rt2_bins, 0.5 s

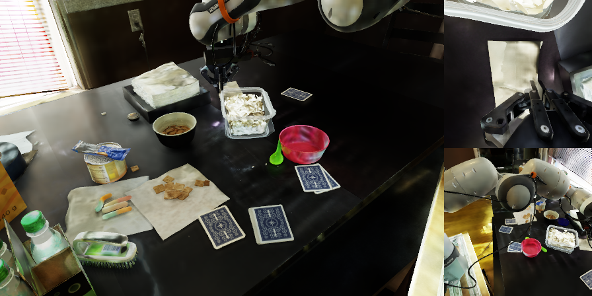R 776 -253 29, 8 -8 -99, 66 75 0, 9. Camera 199 496 479, 49 -64 -59, -81 -59 -4

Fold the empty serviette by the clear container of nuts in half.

0 127 128 128 128 128 128 190
